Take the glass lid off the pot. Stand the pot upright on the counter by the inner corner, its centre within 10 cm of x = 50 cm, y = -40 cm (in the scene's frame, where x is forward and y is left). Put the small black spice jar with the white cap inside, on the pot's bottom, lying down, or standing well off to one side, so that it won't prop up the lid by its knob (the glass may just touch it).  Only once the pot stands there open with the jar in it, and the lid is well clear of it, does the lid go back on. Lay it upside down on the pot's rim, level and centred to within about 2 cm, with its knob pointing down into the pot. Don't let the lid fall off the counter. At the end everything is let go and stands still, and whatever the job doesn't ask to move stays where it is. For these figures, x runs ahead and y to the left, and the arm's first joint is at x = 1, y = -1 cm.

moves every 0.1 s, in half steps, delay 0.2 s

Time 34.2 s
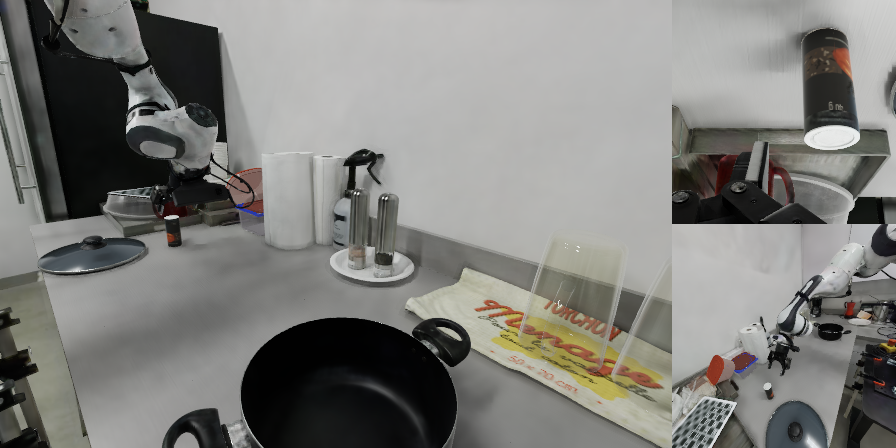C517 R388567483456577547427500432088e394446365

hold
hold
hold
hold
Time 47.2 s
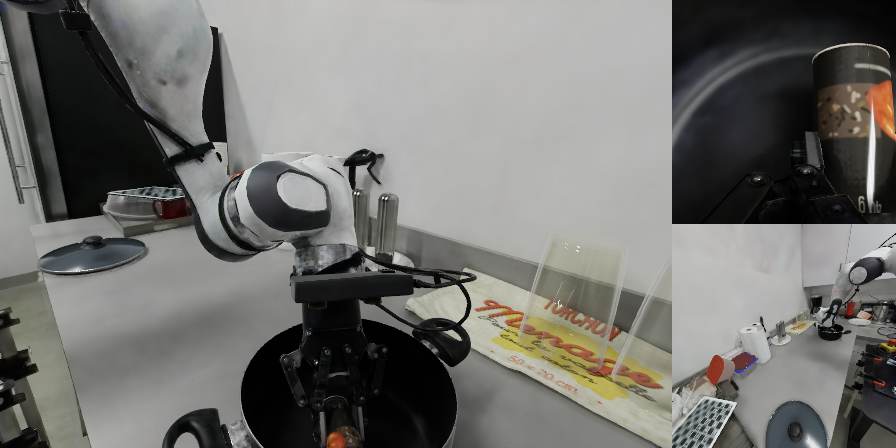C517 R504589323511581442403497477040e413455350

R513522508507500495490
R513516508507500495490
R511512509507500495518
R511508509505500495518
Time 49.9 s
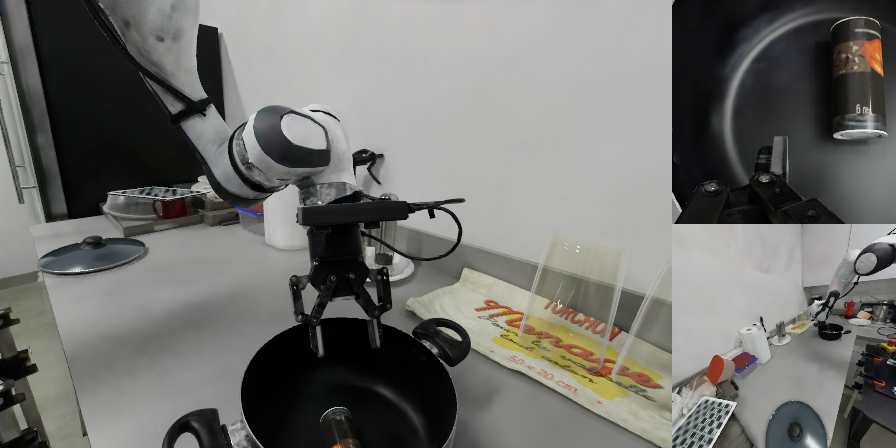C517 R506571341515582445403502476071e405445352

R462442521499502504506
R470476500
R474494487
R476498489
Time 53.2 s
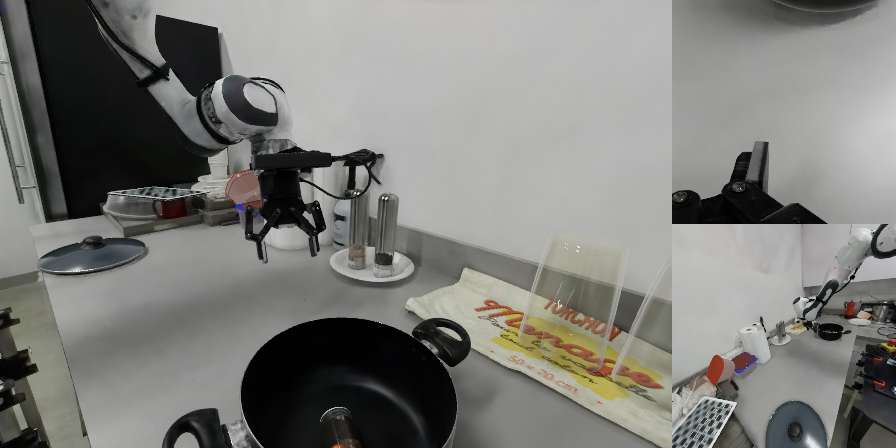C517 R482564387520587454407501462087e392437359

R315524683524476513500e461494523
R207524737531466518500e440492532
R282512661524476515500e454492520
R177504690529468523500e437490524
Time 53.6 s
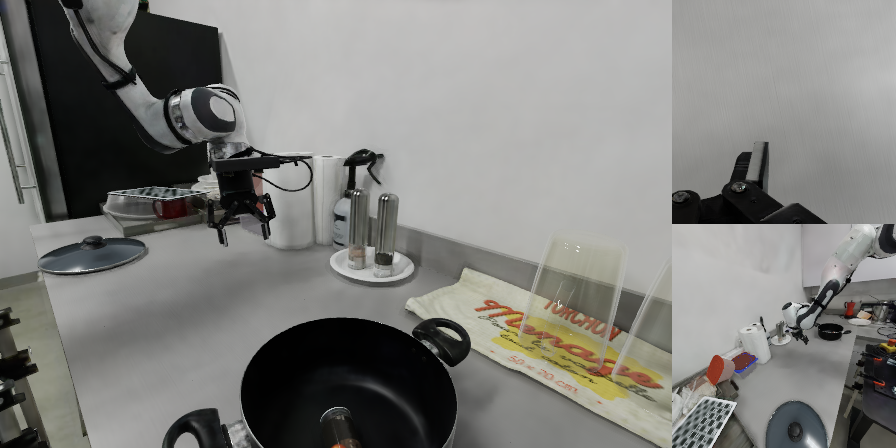C517 R450570425522593470415502447087e384438365

R266496624520478518500e455490512
R173484636525470525500e437486514
R267482586519480520500e456488506
R192472583521474524500e442484505
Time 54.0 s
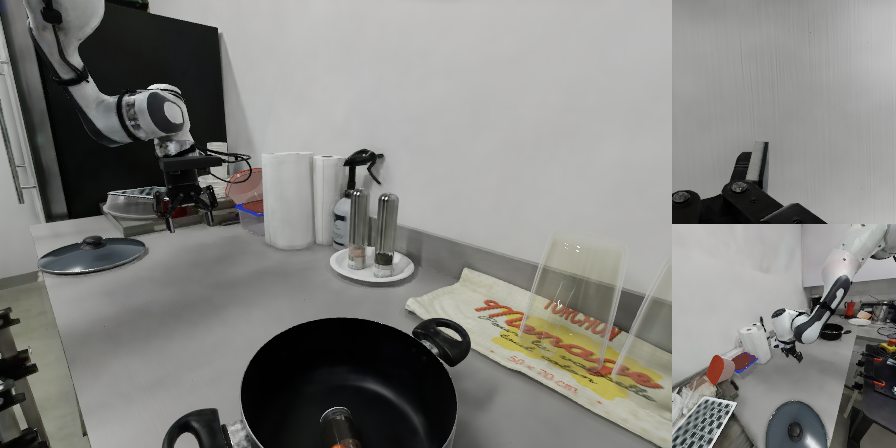C517 R407572452517597484424502435087e375437370

R288474547514482518500e460486499
R239464539515478522500e451484498
R243458523513478523500e453482496
R280458512512482519500e461484493
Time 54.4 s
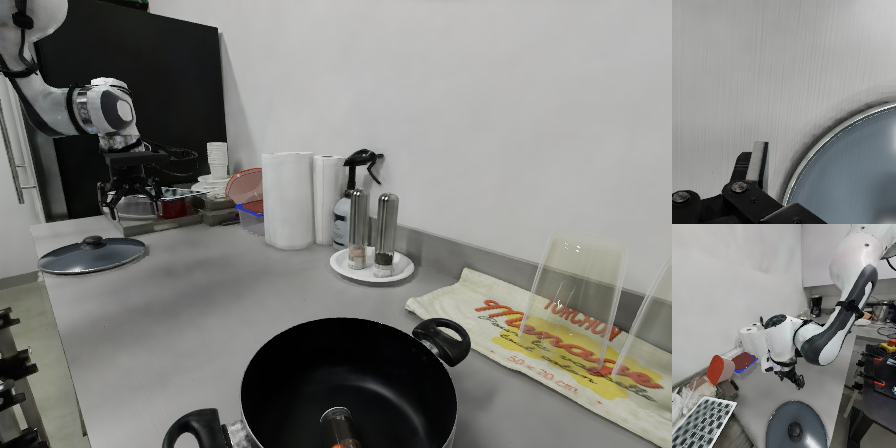C517 R366571465509599494433501426087e367437372

R361468501508490513500e475484491
R441478497505496507500
R494484499505500505500
R510484499
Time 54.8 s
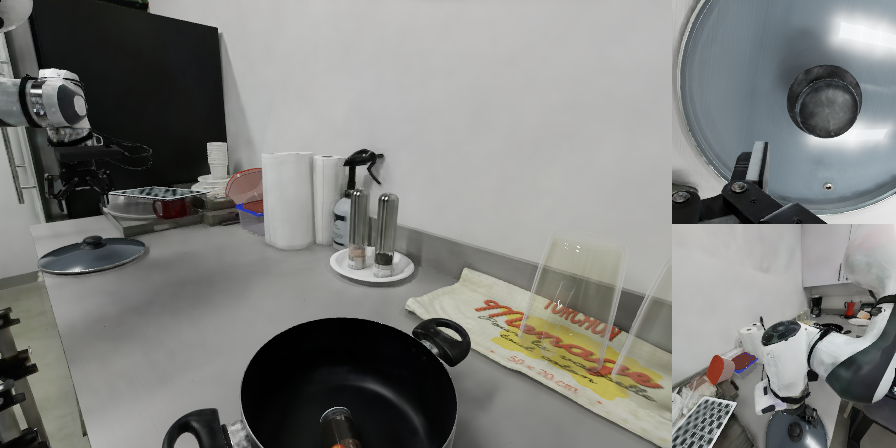C517 R334567467502600498440500420087e360436373

R508484499
R502484498
R499484496
R497486494
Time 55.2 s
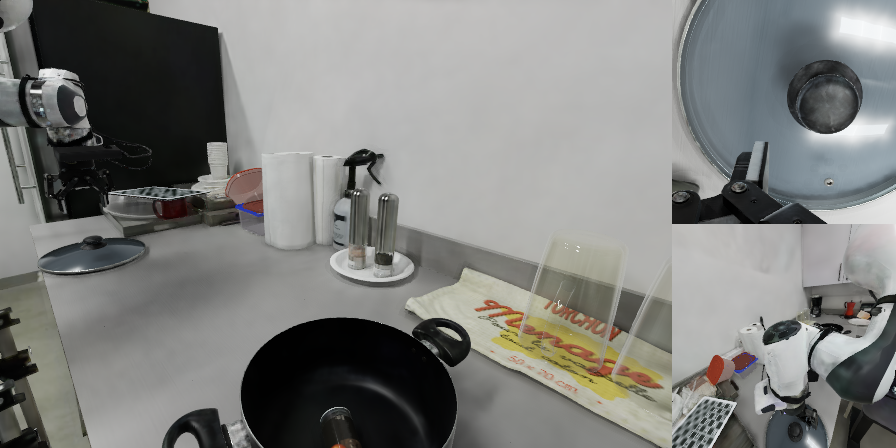C517 R335567468501600499439500420087e361436373

R497490494
R498496496
hold
hold
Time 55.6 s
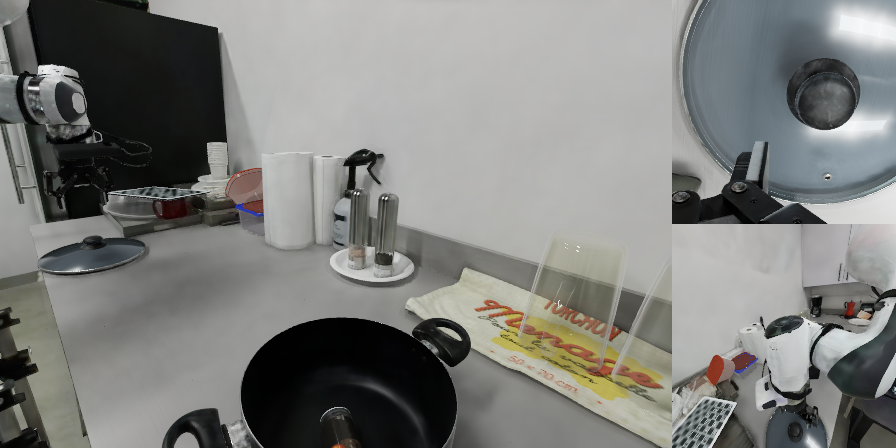C517 R335565467500600500440500420087e361435372

R498504502
R498504502
R499502504
R499502504
R499502504
R499502504
R499502504
R499502504
R499504504
R499504504
R499502504
R499502504
R499502504
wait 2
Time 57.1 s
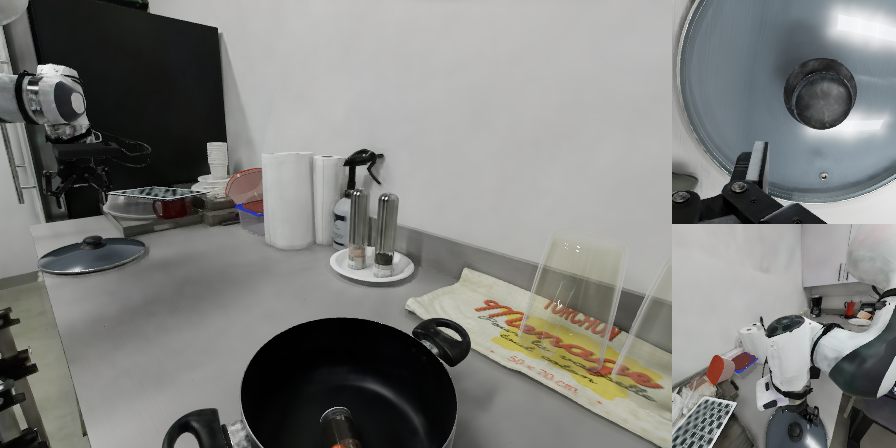C517 R334565467500600500440500420087e361434371

hold
hold
hold
R504528499
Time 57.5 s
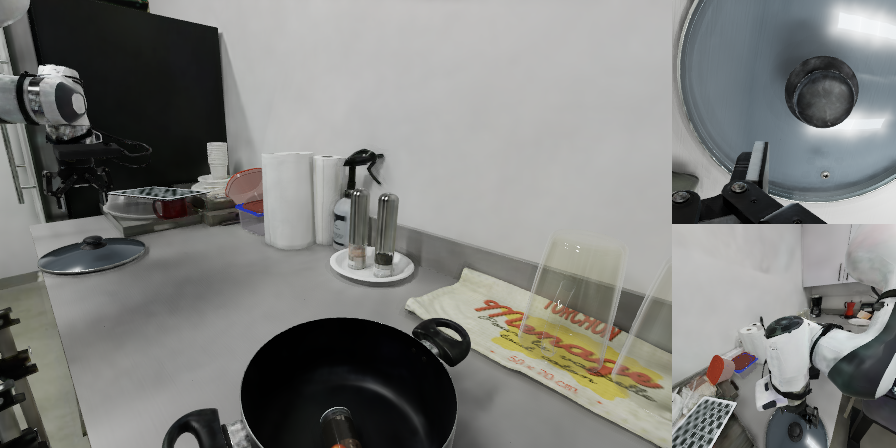C517 R334566467499600500440500420087e361435372

R506558499
R506562501
R511576505
R511574507
R511568509
R509552509501500494500
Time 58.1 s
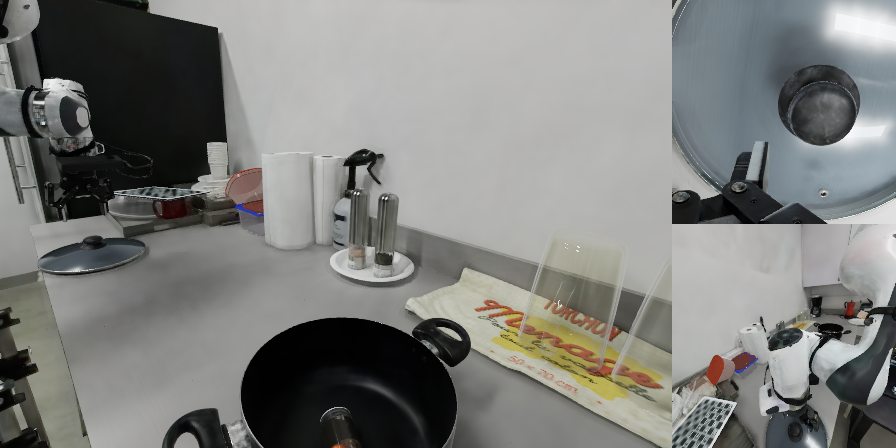C517 R334572466498600499440498420087e362438375

R507542511501500494500
R507534511503500494500
R507528511503502494500
R509524509503502494500
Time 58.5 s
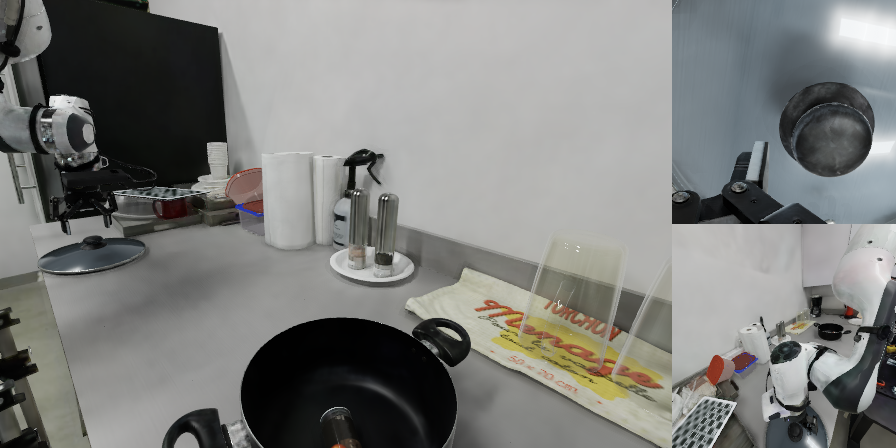C517 R335582466497600498441497420087e363444379

R509522507503502494500
R509520507503500494500
R509520507503500494500
R509520505503500494500
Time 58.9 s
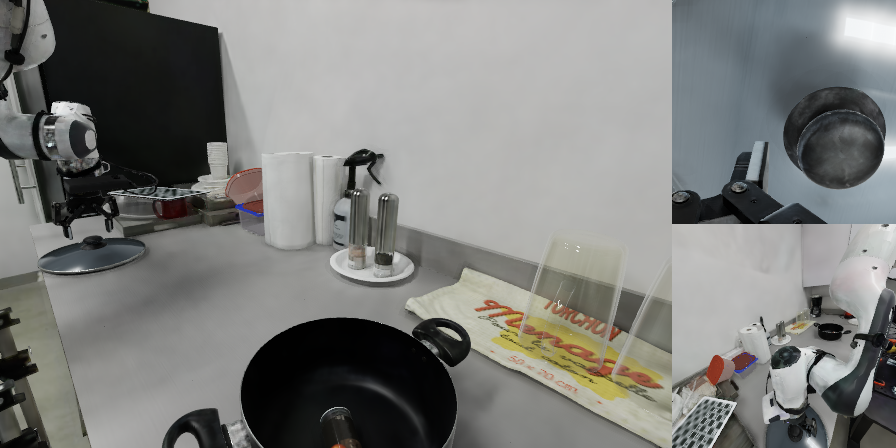C517 R335585467497600499440497420087e363446380

R509520505503502494500
R509514505501502494500
R509510505501502492500
R507504507503500492460
